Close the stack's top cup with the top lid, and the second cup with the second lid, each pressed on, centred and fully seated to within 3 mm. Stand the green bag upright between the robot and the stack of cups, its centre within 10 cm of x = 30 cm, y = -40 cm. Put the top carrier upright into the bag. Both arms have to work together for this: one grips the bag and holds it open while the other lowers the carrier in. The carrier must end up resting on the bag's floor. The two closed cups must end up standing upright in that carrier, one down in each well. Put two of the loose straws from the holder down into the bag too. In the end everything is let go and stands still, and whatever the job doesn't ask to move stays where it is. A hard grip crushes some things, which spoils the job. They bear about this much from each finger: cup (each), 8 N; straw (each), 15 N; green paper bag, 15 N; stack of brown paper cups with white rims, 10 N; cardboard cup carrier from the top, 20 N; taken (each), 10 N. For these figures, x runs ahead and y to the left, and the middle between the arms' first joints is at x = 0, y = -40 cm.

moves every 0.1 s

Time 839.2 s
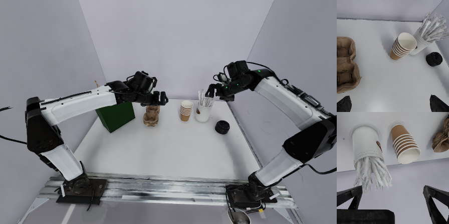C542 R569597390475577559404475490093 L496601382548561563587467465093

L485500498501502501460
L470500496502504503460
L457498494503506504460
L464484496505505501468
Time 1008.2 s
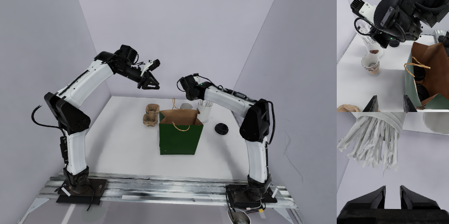C542 R553606414542542581410529532020 L494581382586551509510500401030

R502501500
hold
R499502500
hold
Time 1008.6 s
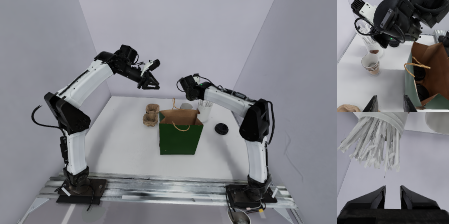C542 R554606413543542580410530533020 L494581382586551509510500401030

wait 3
R498507509502498502500
R498513517504497503500
R502523521502498502500
R505530520
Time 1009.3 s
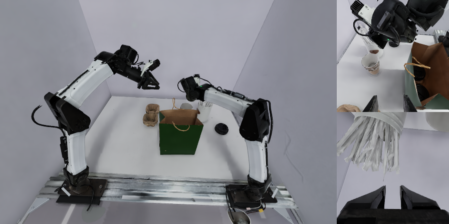C542 R555609417544540581410527535020 L494581382586551509510500401030

R502526515498497500500
R500522510497496499500
R498516508497496499500
R499514509498496500500
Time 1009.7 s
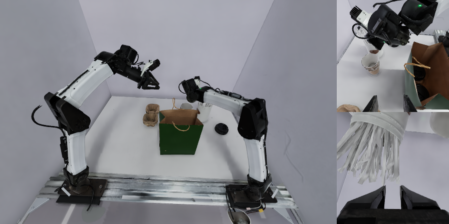C542 R557613420545540580411528535020 L494581382586551509510500401030

R500515511497496500500
R501516512497496500500
R500516512497496500500
R498513511498495500500
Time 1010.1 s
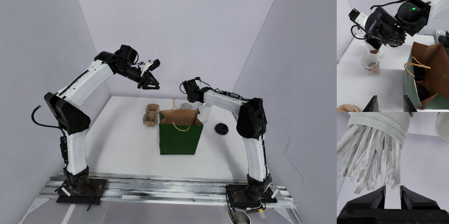C542 R559616423545541579411530536020 L494581382586551509510500401030

R498510510499495501500
R498508509499496501500
R500510508498497500500
R500512507498497500500
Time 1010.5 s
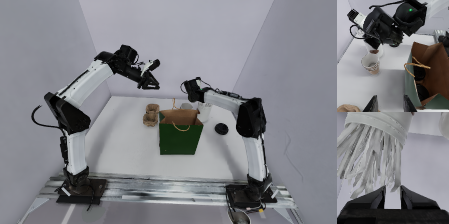C542 R560617424545541579411530536020 L494581382586551509510500401030

R498510506498496500500
R496506504499496501500
R495504503499496501500
R495505502499496501500
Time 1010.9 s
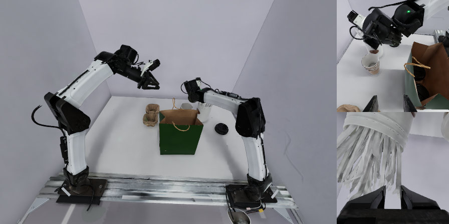C542 R561618425545541579411530535020 L494581382586551509510500401030

R495505502498496501500
R496505502498497501500
R497504501
R499503500
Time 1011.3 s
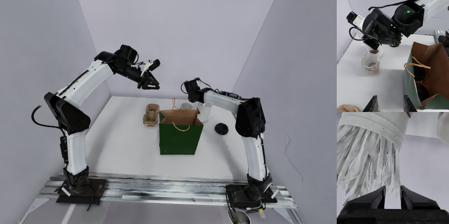C542 R560619426543542580410529533020 L494581382586551509510500401030

R500502500
R500502500
hold
hold
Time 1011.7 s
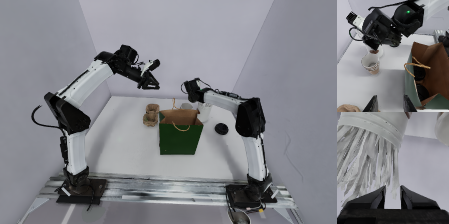C542 R560619426542542580410529532020 L494581382586551509510500401030

hold
hold
R501499500500500499485
R501499499501500499485
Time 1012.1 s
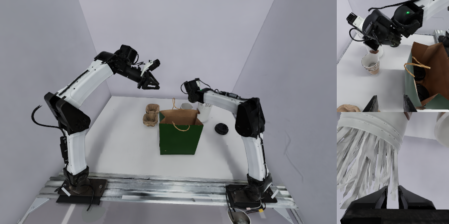C542 R559619426542543580410530532008 L494581382586551509510500401030

R501499499501500500491
hold
R501497500
R500495500
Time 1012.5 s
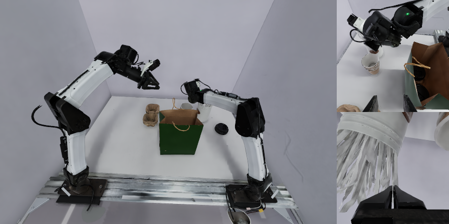C542 R560620426542543580410530532001 L494581382586551509510500401030

R500495500
R501496500
R501496500
R501496499
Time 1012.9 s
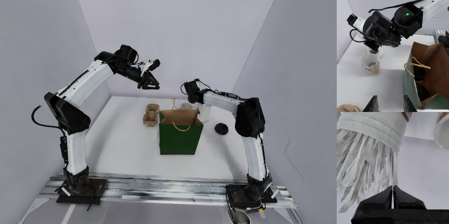C542 R559620426542542580410530532001 L494581382586551509510500401030

R501496499
R501496499
R501496499
R501495500
R501495500
R501495500
R501495500
R500495500
R500495499
R500495499
R500496500
R500497500
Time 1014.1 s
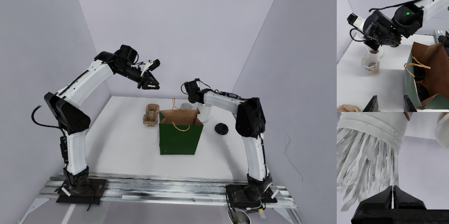C542 R560620426542542580410529532001 L494581382586551509510500401030

hold
hold
hold
R499497489499502498525
R499494478498504498525
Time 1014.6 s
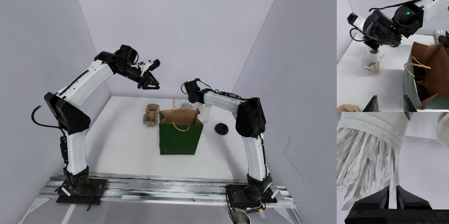C542 R560619425543542580410530533017 L494581382586551509510500401030

R498486470499506497516
R497478465500508497500
R488468471504507499500
R482461479507505501500
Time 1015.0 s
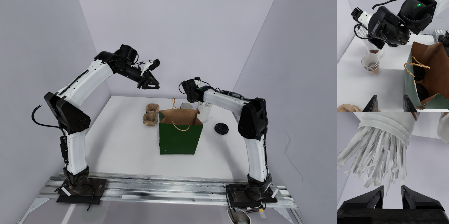C542 R558612418548540578413532537025 L494581382586551509510500401030

R486470488507504502500
R493485493504503501500
R499500495
R500504496
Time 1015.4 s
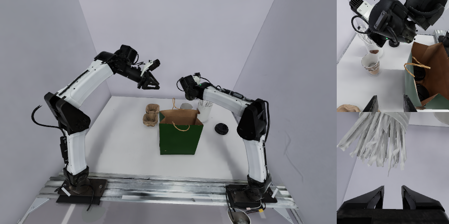C542 R556606416548537579413528540025 L494581382586551509510500401030

R499504497
R499504498
R498503498
R497503499
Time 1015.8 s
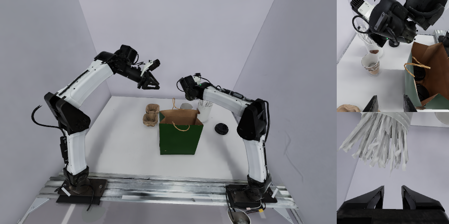C542 R556606415550537579413528541025 L494581382586551509510500401030

R497503499
R497502500
R498503501
R499503501
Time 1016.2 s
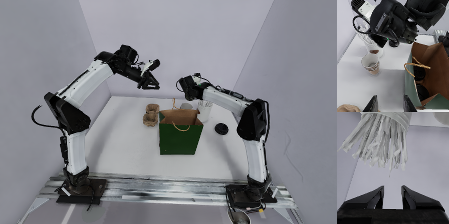C542 R556606415549537579413528541025 L494581382586551509510500401030

R499503502
R499503502
R499503501
R499504501
R499505501
R499505501
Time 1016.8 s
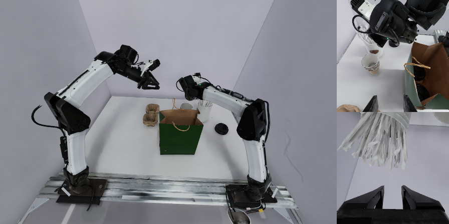C542 R556605415549537579413528541025 L494581382586551509510500401030

R499504501
R500503501
hold
hold
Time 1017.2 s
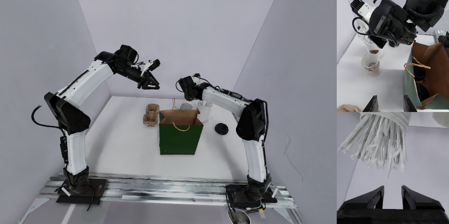C542 R555606415549537579413528541025 L494581382586551509510500401030

hold
R495506509497495499500
R490513518495489498500
R491520523494488498500
R494526525493488498500
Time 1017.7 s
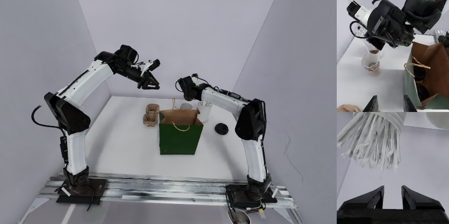C542 R553608418545538581412531535025 L494581382586551509510500401030

R501526521494492499500
R506526517494495499500
R505522513495497500500
R504519510496497500500
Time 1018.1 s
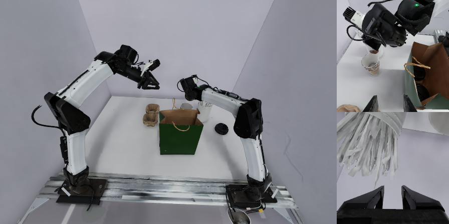C542 R555612423544539580412534532025 L494581382586551509510500401030

R503517510497497501500
R503514510498497501500
R504515510498497501500
R504517510497497501500
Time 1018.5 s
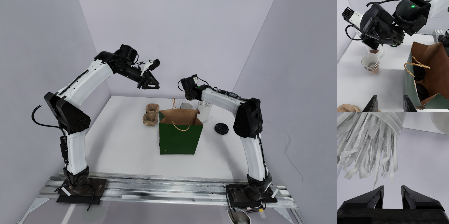C542 R556613425544539581411533532025 L494581382586551509510500401030

R505519511496497500500
R505519512496497500500
R505518513497497500500
R505515514498497501500
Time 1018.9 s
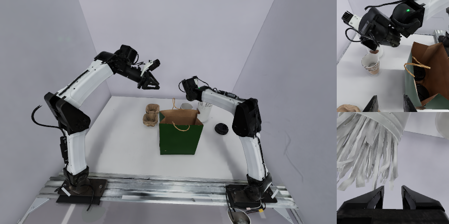C542 R558616427545540580412535531025 L494581382586551509510500401030

R504512514498497502500
R503512513498497502500
R502510512499497502500
R502507512499497502500
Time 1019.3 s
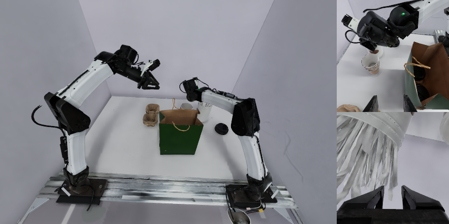C542 R559619429545541579412536531025 L494581382586551509510500401030

R502504512500498503500
R503503511500498503500
R502502510500498503500
R501501508500498503500
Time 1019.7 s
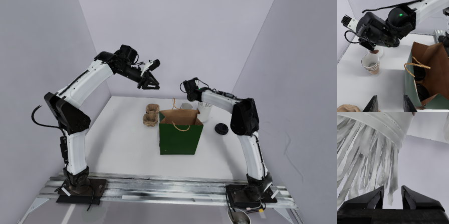C542 R560620430545541579412537531025 L494581382586551509510500401030

R499500507500497503500
R498500506501497503500
R499500506500497503500
R499500506500498503500
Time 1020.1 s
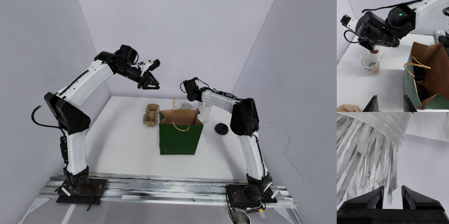C542 R560620431544541579412536531025 L494581382586551509510500401030

R500501505
R500500504
hold
hold
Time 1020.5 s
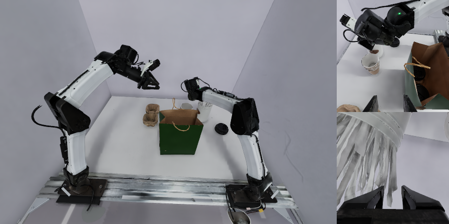C542 R560620432543543580411534530025 L494581382586551509510500401030

hold
hold
hold
hold
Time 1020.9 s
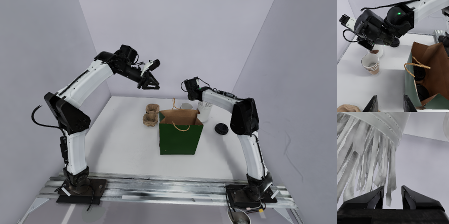C542 R560620432542543580411534529025 L494581382586551509510500401030

R500500499500500499481
R500500499500500499481
R501500499500500499489
hold
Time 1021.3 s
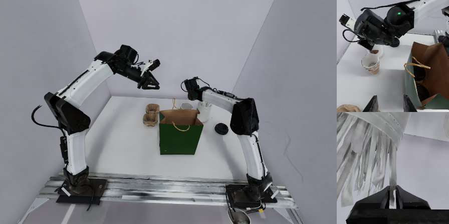C542 R560620432542543580411534529007 L494581382586551509510500401030

hold
hold
hold
hold
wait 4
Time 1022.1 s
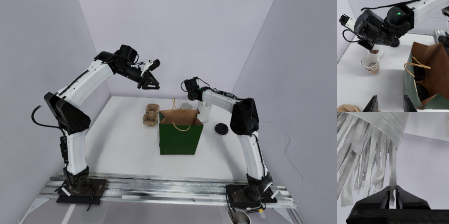C542 R560620433542542580411534529007 L494581382586551509510500401030

hold
hold
hold
hold
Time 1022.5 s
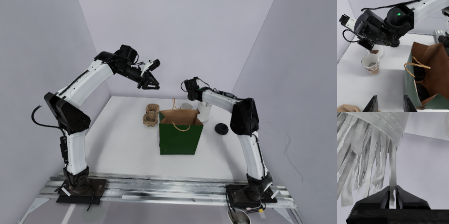C542 R560620433543542580411534530007 L494581382586551509510500401030

hold
hold
hold
hold
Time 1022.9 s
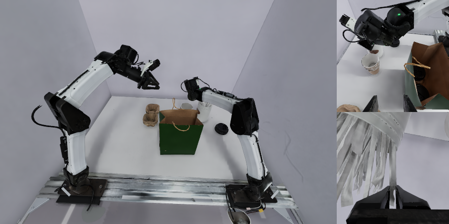C542 R560620433543542580411534530007 L494581382586551509510500401030

hold
hold
R499497499
R498493500
R497489501
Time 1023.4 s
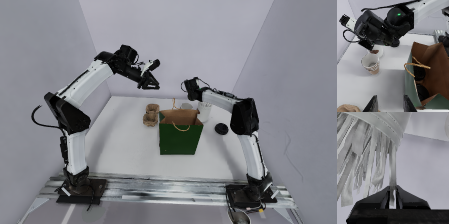C542 R560620432543542580411535530007 L494581382586551509510500401030

R496485502
R496485504
R495487506503500502500
R495493506503500502500
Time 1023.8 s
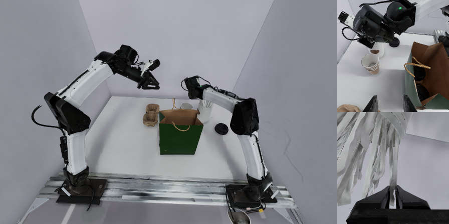C542 R561618431544544579412537529007 L494581382586551509510500401030

R495495506503500502500
R495495507503500502500
R495495507504500502500
R495495507504500502500
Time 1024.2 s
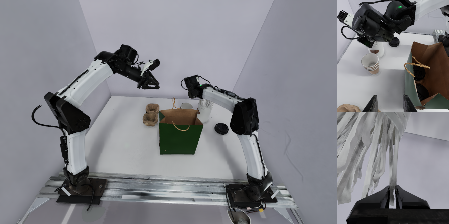C542 R561617432544543579412537529007 L494581382586551509510500401030

R496498505503500502500
R496499505503500502500
R497498504503500502500
R498497503
